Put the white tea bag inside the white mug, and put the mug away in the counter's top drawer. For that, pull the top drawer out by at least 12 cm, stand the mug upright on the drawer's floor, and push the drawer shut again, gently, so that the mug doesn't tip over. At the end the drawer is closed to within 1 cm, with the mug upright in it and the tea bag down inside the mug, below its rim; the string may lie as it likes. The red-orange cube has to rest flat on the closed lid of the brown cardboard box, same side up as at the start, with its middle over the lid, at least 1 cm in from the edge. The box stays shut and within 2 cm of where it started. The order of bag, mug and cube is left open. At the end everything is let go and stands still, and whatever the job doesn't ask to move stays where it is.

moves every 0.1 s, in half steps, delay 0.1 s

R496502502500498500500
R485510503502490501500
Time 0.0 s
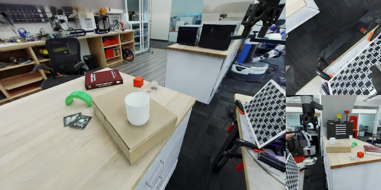C533 R601519369500600501594500533085

R465522505503478503500
R447536506506466502500
R429548502507456503500
R414560495509448505500
R402572485511440506500
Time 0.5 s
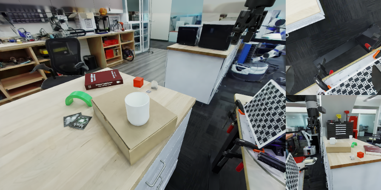C533 R590524370496600505585500553085

R392582472513432506500
R387588455513426506500
R385594438516422505500
R388600419516418505500
R393602403518416507500
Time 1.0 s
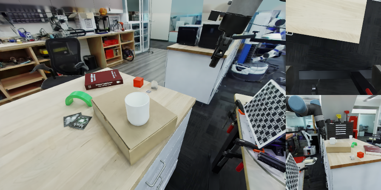C533 R564542362485598512543495590085

R404602386518416507500
R417602374519418508500
R433600363519418508500
R448596360519422508500
R465588359519424508500
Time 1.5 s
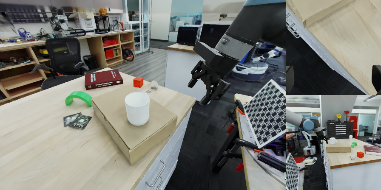C533 R543563335470594512481481596085

R481582364519430508500
R495572373519436508500
R506564384517444508500
R512554399515452507500
R514546419511462506500
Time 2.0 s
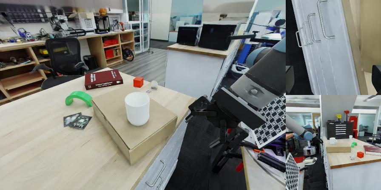C533 R539578306457590507439465571085

R515536440509472502500
R512524463504482501500
R509514482503492500500
R507510495
R508508499
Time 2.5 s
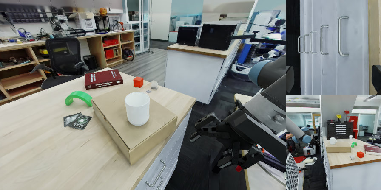C533 R541583296453588504429459558085

R507508501
R506508499
R506508499
R504506501
R503502500
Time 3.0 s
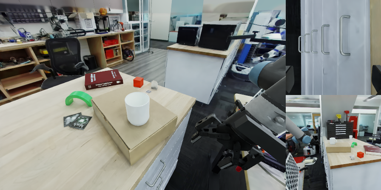C533 R541583296453588504429460558085

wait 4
R494504501
R482516503505500504500
R462536505509500508500
R447554506516500513500
R439570505519500515500
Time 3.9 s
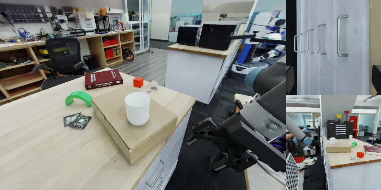C533 R538588296451587507430456556085

R439582505522500518500
R445592504521502519500
R456596503521502519500
R470594502519504518500
R483588499517504517500
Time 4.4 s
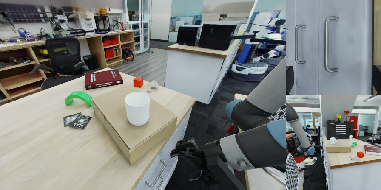C533 R526607298440577521439438549085

R493576499516504515500
R500560500513502513500
R502538501507502508500
R501518498
R498506499
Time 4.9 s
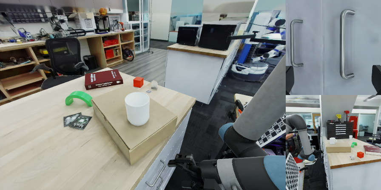C533 R525621298433568530446428544085

hold
hold
hold
R487504500502498501460
R476506504502498501460
R468508505502498501460
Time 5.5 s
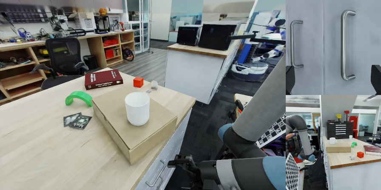C533 R524622298433568530446428544075

R474508507499500502460
R475510505499500502470
R474512507500500500480
R470514509500500500495
R470516509
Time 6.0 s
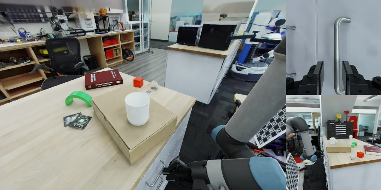C533 R518624299432567529447427543022

R475514508
R477516510
R478520511
R484518507
R488514506
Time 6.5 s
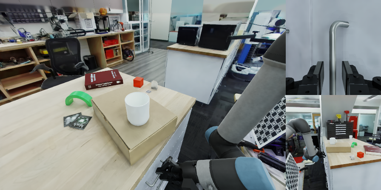C533 R512627301432567529447427543022

R489510507
R492508507500498500488
R496504505500498500488
R500504503500500500489
R500504503
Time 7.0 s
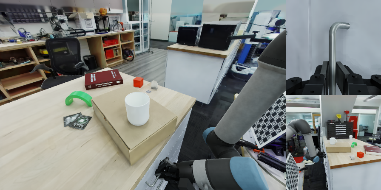C533 R510628301431567529447427543010

R505502497498500499500
R510500490496496499500
R519500482493496497500
R525500479491496495500
R529500477489496494500
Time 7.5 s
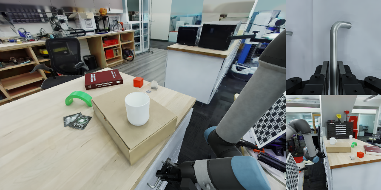C533 R512629300432568526446429544010

R520500485493498497500
R519498482495498496500
R521498484495498496500
R527496476493496497500
R527498476491496495500
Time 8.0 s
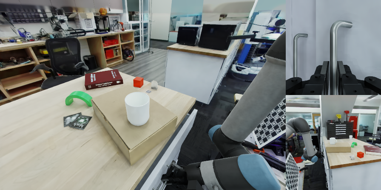C533 R517629296434572521442433547010

R527498476491498495500
R527496476491498495500
R527496476491498495500
R527496476493496497500
R529498474493496497500
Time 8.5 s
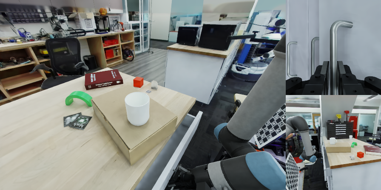C533 R523629292436575515439438550010

R529498474494496498500
R530498475493498497500
R530496475494498498500
R530496475493496497500
R529496474494496498500
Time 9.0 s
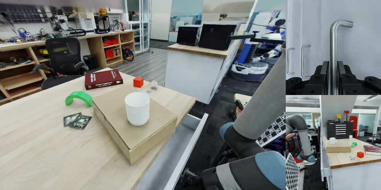C533 R529629287437577510437442552010

R526498477494496498500
R526498477494498498500
R527496476494498498500
R529496474494498498500
R529496474
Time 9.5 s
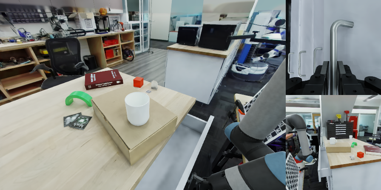C533 R534629282439579505435446553010

R527496476496498499500
R527496476496498499500
R526496477494498498500
R518496484496498499511
R510496490497498500511
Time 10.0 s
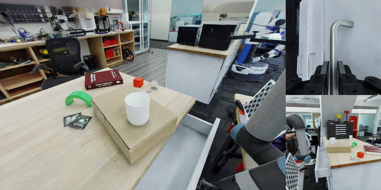C533 R540629278440580502434448554010

R515474497500496500510
R527452499
R527422509507482495500
R515408517511468493500
R506398528513458490500
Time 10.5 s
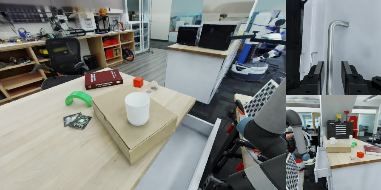C533 R544620278441581499429449549021

R506400531513460490500
R506406543513460490540
R510412552514458489540
R511422566514458489540
R513426573514460489537
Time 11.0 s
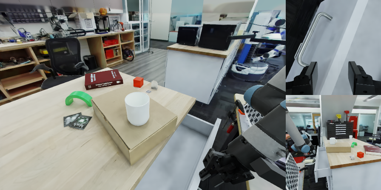C533 R545600287451586490414453517041

R511428578513460490524
R511426578513460490512
R511426578513458490500
R511426578513458490500
R510428580513458490500
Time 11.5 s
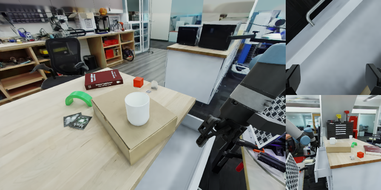C533 R548584305463592486409461483072

R510428580513460490500
R510428580513460490500
R510426577513460490500
R509434569512464492500
R508442560511468493500
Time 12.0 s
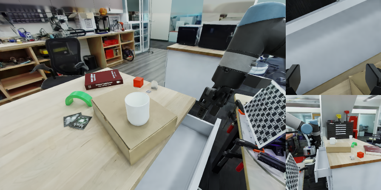C533 R551569323477596485417472452072

R505466535507482498500
R500482516503492500500
R500496500
R500496500
hold
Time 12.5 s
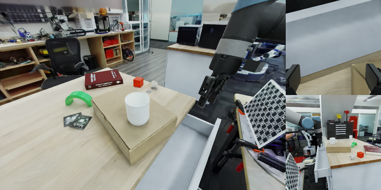C533 R552564329481597486422476442072

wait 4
R495498506
R481492518503498500500
R457484537504494498500
R434478560507490498500
R413474579507486498500
R399474596508484496500
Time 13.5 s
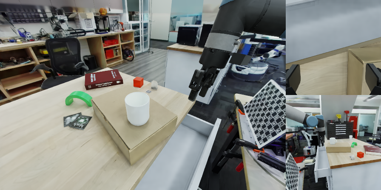C533 R543560336481598488425478438072

R388478613508480493500
R381484628509478492500
R380490639511478493500
R381498648511476493500
R387508653509476492500
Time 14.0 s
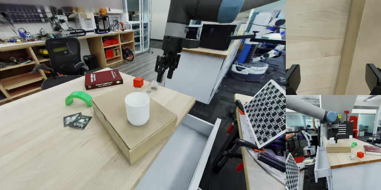C533 R518555363487599493435486425072

R393520655508474491500
R405530652506476492500
R419538648506476492500
R434544639505476491500
R445548628505478491500
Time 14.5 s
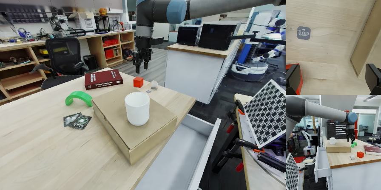C533 R497559394493600497449494415072

R457550614503480493500
R468548597503484493500
R477542579502486494500
R486534558502490494500
R492524535500494497500
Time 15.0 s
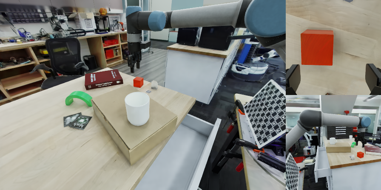C533 R487568420499600500462500407072

R497516516
R499510504
R502508501
R500508500
R500508500
R500506500
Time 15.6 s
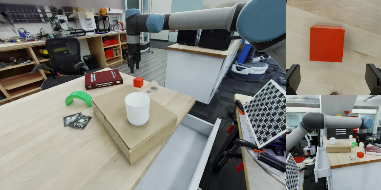C533 R486570424499600500464500407072

R500506500
hold
hold
hold
hold
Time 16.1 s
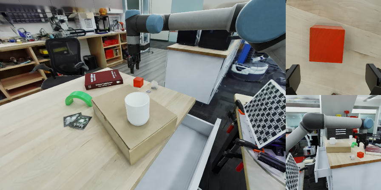C533 R486571424500600500464500407072

R507510501500502500500
R512520502500504500500
R517528501500506500500
R513518503500506500500
R512518502
R509518502502504501500
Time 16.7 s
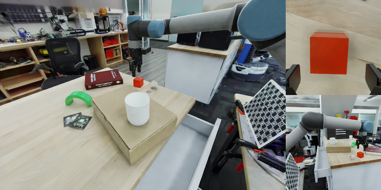C533 R489576424500600499462499408072

R510524500502504501500
R510522500502506501500
R509522502
R509518502500504500500
R506518502
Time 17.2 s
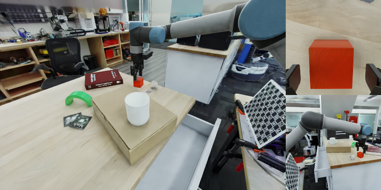C533 R491583424500600499459500409072

R504522501
R502530501
R502532501
R500522500
R501512498
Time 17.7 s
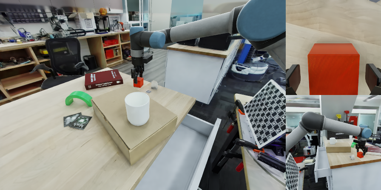C533 R491589424500600500458500409072

hold
R501502498500502500460
R501500498500502500460
R500500500500500500460
R500500500502500501460
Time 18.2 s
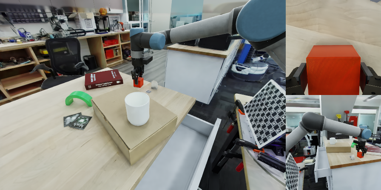C533 R491590424500600499457500410051

R500498500502500501460
R501498498500500500460
R501478496500500500460
R498458493
R491436470
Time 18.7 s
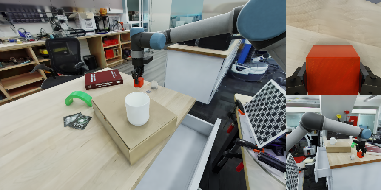C533 R492588424500600500458500409047

R483424448
R478418426
R474418420
R473420416
R473420419
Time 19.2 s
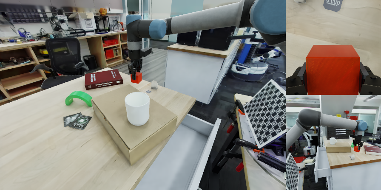C533 R488574411501600499457500410047

R477428430
R481436438
R488458464
R493474484
R498486499
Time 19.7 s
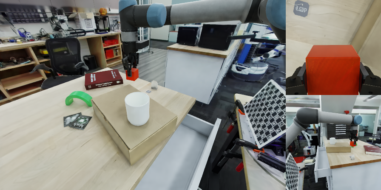C533 R484564398500600499457500410047

R498486499
R498488499
R498488499
R498492499
R498494499
hold
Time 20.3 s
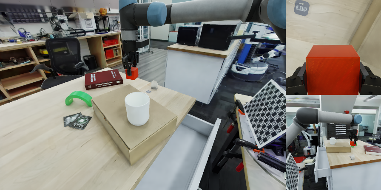C533 R484562398500600500457500410047

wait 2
R483508445
R454524344
R445532301
R466522367
R493510458
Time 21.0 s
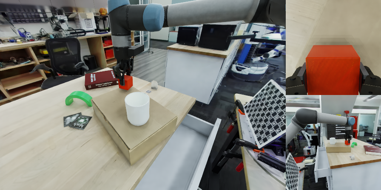C533 R477565374499600500458500409047

R502506501
R502506501
R502506501
R502506501
R502506501
R502504501
R502504501
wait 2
R500506500
R500510500
R500514500
R500516500
R500512500
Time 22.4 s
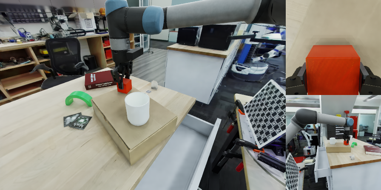C533 R476567371499600500457500409047

R500508500
R500504500498500499523
R500504500498500499523
R500502500498500499523
R500500500500500500516
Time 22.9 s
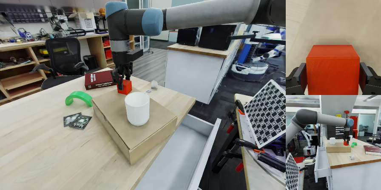C533 R476568371500600500457500409060

R500480500
R500460500
R508434509500496500500
R516418518502492501500
R525422530502486501500
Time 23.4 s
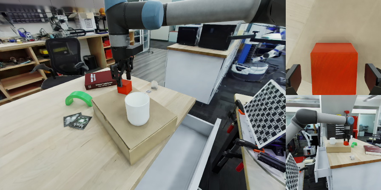C533 R477562372501600499459500409070

R528434533502482501500
R520462524500486500500
R508476509502494501500
R500488500
R500490500
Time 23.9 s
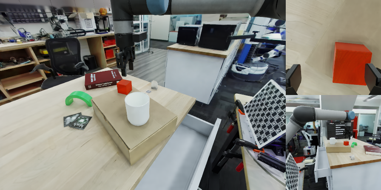C533 R481553377501600500467500406070

R501490498
R501490498
R500492500
R500494500
R500496500
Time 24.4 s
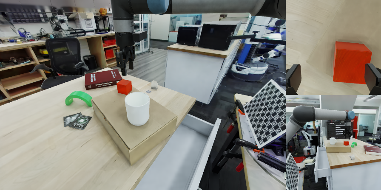C533 R481552377500600500467500406070

hold
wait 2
R511506519
R540524565500496500500
R581550622500494500500
R619570658500492500500
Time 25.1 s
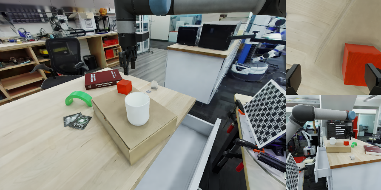C533 R485555384500600500468500405070

R640576657500494500500
R635568629500494500500
R597546584
R547522538
R514506511
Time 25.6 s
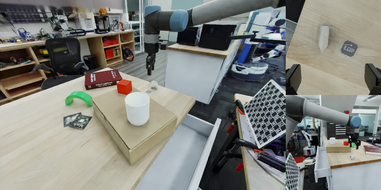C533 R511568411500600501472501404070

hold
hold
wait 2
R507512501500504500460
R512522502500508500460
R516530503498510499462
